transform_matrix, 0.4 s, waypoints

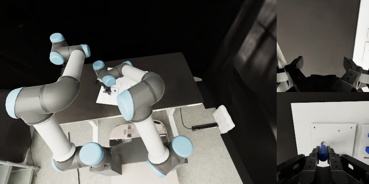R 493 199 65, -10 -6 -99, 97 -22 -8, 15. L 620 438 217, 0 0 -100, -21 -98 0, 84. Camera -170 -14 1076, 53 -2 -85, -7 -100 -2
right matrix: 0.215 0.971 -0.100 0.493 0.973 -0.222 -0.063 0.199 -0.083 -0.084 -0.993 0.065; gripper: 0.015
left matrix: 0.977 -0.212 -0.003 0.620 -0.212 -0.977 0.003 0.438 -0.004 -0.002 -1.000 0.217; gripper: 0.084

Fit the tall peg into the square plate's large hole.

right matrix: 0.209 0.973 -0.100 0.492 0.974 -0.216 -0.066 0.200 -0.086 -0.084 -0.993 0.052; gripper: 0.000
